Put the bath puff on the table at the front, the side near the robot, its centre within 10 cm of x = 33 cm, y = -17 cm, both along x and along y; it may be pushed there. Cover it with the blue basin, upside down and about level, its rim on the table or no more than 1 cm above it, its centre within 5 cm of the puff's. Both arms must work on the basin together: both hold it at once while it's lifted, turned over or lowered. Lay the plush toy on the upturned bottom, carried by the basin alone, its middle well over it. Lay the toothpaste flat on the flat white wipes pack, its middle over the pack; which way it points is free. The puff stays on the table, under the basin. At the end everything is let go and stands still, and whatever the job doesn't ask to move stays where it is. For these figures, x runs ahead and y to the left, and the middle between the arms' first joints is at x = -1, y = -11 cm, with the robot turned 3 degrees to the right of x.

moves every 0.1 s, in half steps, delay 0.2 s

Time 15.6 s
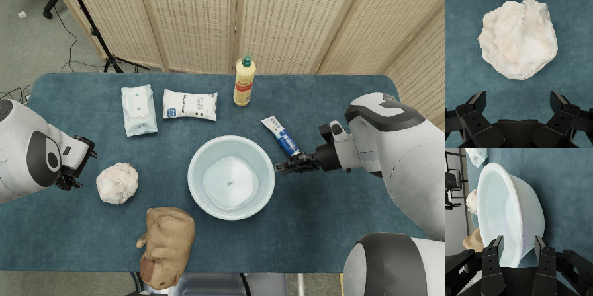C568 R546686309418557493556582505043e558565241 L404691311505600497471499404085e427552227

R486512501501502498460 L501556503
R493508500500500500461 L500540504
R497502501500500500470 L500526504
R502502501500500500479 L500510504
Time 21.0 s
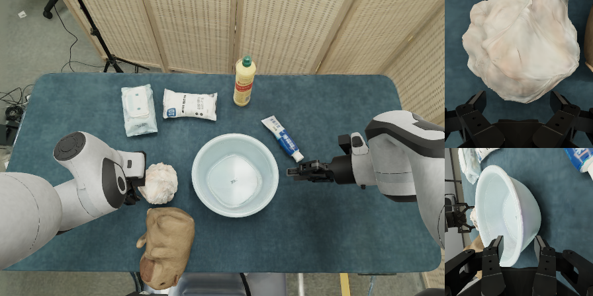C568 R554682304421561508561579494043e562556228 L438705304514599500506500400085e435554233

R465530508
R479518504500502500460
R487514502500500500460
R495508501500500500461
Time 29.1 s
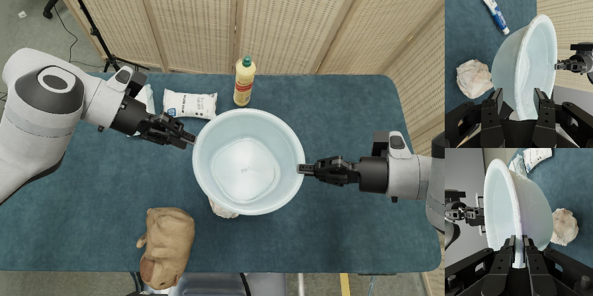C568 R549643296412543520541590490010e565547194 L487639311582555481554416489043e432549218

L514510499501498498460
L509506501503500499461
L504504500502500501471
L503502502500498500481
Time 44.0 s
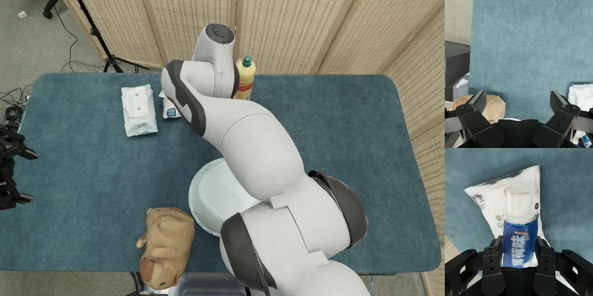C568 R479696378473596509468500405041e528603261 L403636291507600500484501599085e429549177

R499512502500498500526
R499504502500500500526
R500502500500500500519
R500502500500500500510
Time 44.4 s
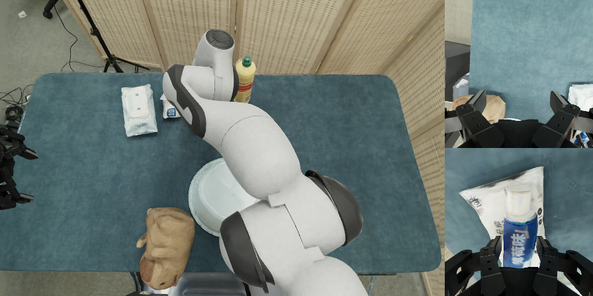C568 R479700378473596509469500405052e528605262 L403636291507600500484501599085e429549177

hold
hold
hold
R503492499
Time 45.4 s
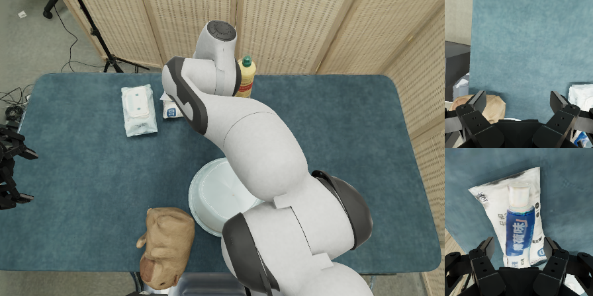C568 R481689377473596509469500405067e529596258 L403636291507600500484501599085e429549177

R492440395497496489476
R490446378498494487480
R487446376499492486489
R488446375499492486500
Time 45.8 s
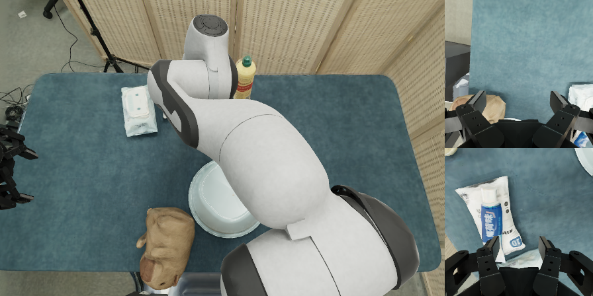C568 R478677360479598506473501404049e529579248 L403636291507600500484501599085e429549177

R487444376497492485500
R488448375497492485500
R488452375497494485500
R481468373497494485500
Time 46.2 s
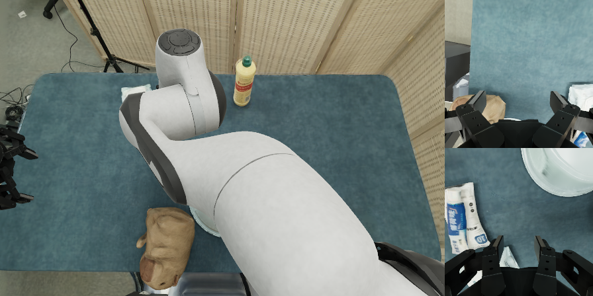C568 R474665334489599504480502402043e530563230 L403636291507600500484501599085e429549177

R479480374497492485500
R471498372495490485500
R469506371495492485500
R468512372496492484500
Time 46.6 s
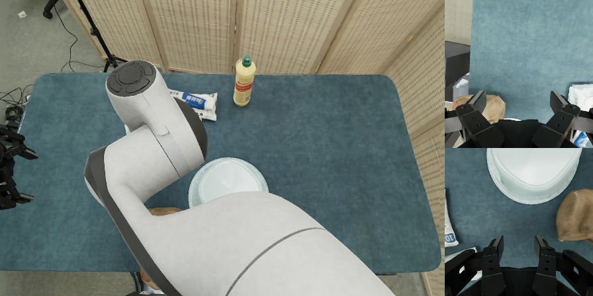C568 R469659308500600501487501401043e535554216 L403636291507600500484501599085e429549177

R466512371496490484500
R466512371495490485500
R467510374495492485500
R472508389496494486500
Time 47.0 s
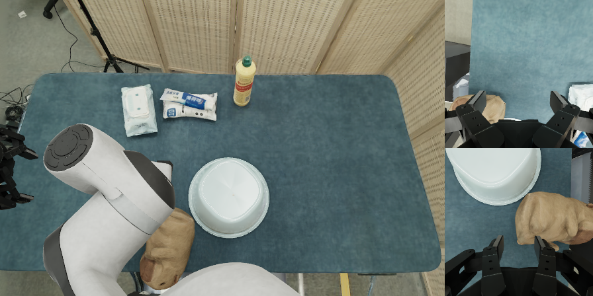C568 R460662277513599497496498400043e536551207 L403636291507600500484501599085e429549177

R474508401495494488500
R485506435495496493500
R492504458497498494500
R497502485
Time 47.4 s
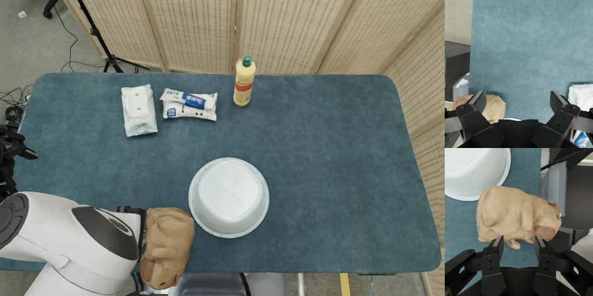C568 R454663256522598495500495400043e535550203 L403636291507600500484501599085e429549177

R499502495
hold
hold
hold
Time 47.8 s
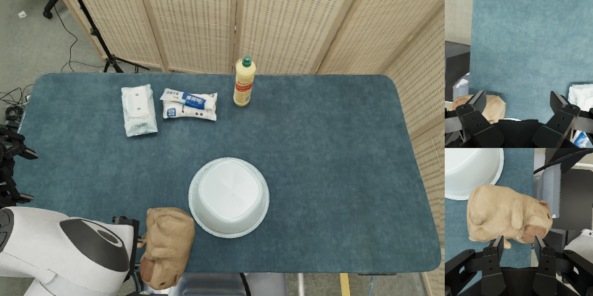C568 R454664254523597494501494400043e534551203 L403636291507600500484501599085e429549177

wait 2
R504512498
R507526500
R513552498
R514568499
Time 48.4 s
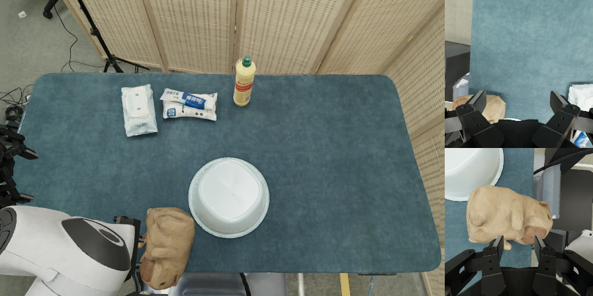C568 R455666254523597494501494400043e533551203 L403636291507600500484501599085e429549177

R514566499
R512554500
R510538499
R510534499
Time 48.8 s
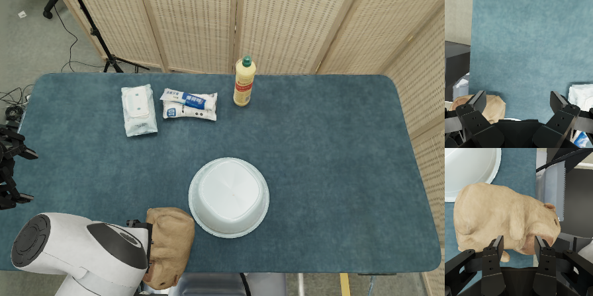C568 R457678253523597494501494400043e531552205 L403636291507600500484501599085e429549177

R504524500501500503460
R503516502501500503460
R502506501500500500461
R503502499500500500470
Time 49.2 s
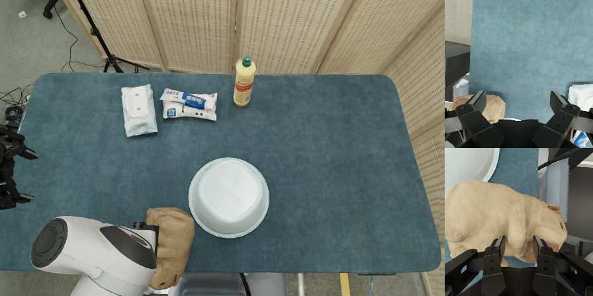C568 R459684253522597494501494400030e529553207 L403636291507600500484501599085e429549177

R500502500500500500478
R502502501500500500479
R502502501500500500480
R500502500500500500480
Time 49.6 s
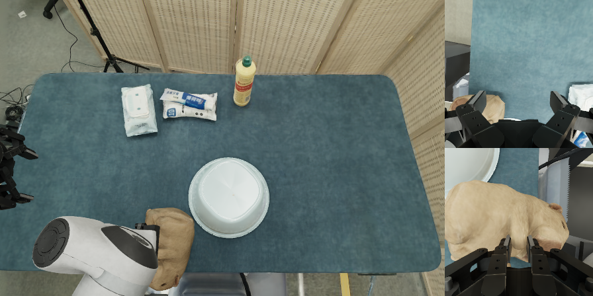C568 R459684253523597494501494400020e529553207 L403636291507600500484501599085e429549177

R502494501
R502486501
R503456502
R505428503500502500490
R509398508500506500490
R515390511499508502490
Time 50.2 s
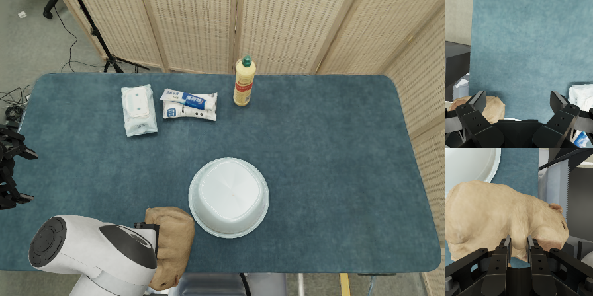C568 R459679254523597495501494400019e531552205 L403636291507600500484501599085e429549177

R530402524499512502490
R543420537499516502490
R563458555498522499490
R572478567499524502490
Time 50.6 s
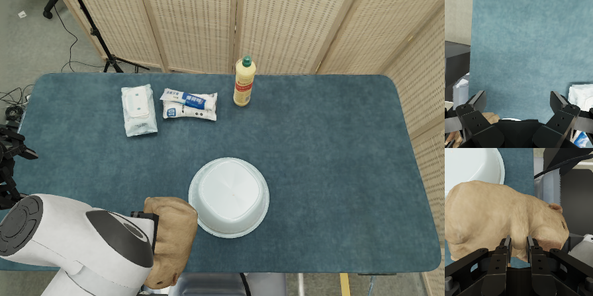C568 R464659258521597494493495400019e541548200 L403636291507600500484501599085e429549177

R581494575499526502490
R585496577499528502490
R583498576500528500490
R582498578500528500490
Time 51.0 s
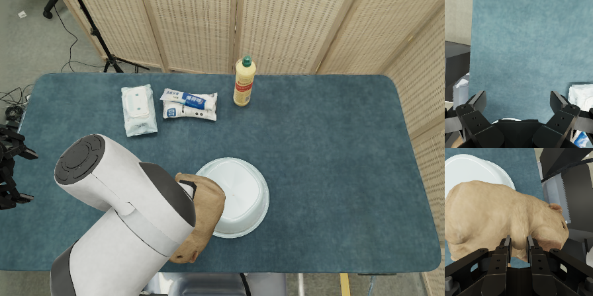C568 R480655273520597489474495404019e546548200 L403636291507600500484501599085e429549177

R571498572500524500490
R564498565498522499490
R540498542498514499490
R523496528500510500490
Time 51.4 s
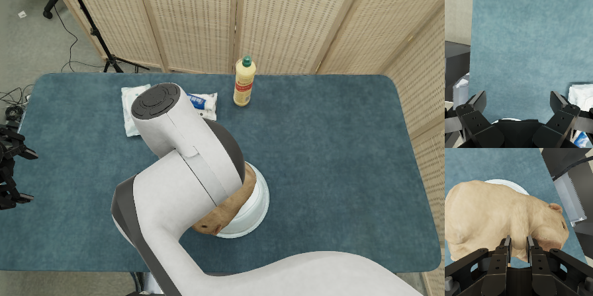C568 R497655289517597485456494411019e547548204 L403636291507600500484501599085e429549177

R507494509
R502496501
R498496499
R498496499
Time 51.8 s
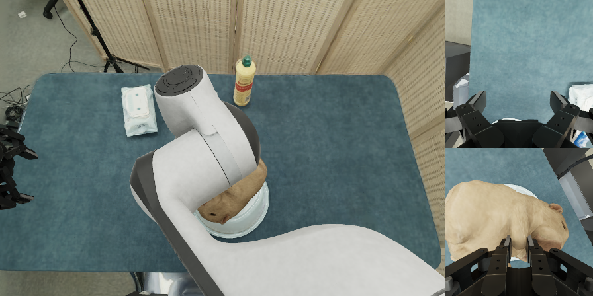C568 R502655294517597484450495414019e547549207 L403636291507600500484501599085e429549177

R498496499
R498496499
R499496497
hold
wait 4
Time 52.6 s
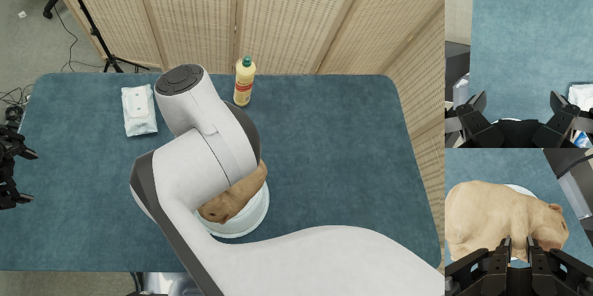C568 R502655294516597484450494414019e547549207 L403636291507600500484501599085e429549177

hold
R500506500
R500510500
R500520500
R499528502
R498526503500500500520
R498518503500500500520
R499504502500500500519
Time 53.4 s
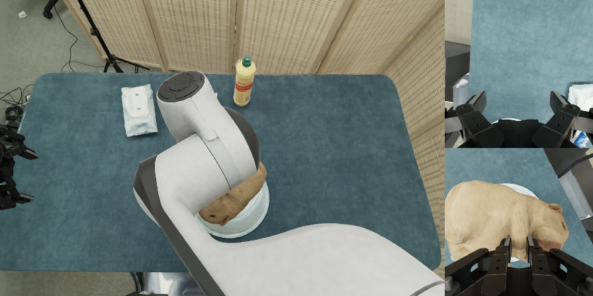C568 R502660294516597484450494413019e546549207 L403636291507600500484501599085e429549177

R500502500500500500511
hold
hold
hold
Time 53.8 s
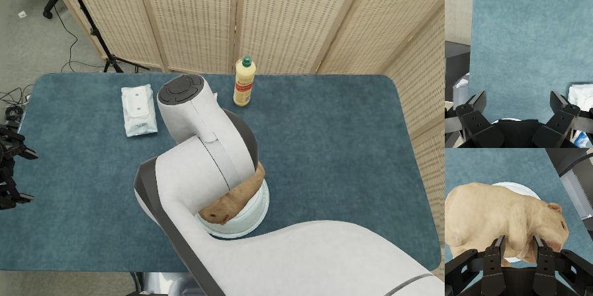C568 R502660294516597484450494413038e546549208 L403636291507600500484501599085e429549177

hold
R498490503
R497480505
R497452505
R501434503
R509422501
R516426496
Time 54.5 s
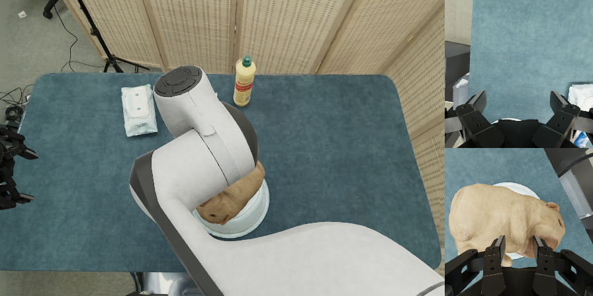C568 R501654295516597485450495413038e547549207 L403636291507600500484501599085e429549177

R520448493498500499540
R518464492499500497540
R512486495499498497540
R504496500501498498534
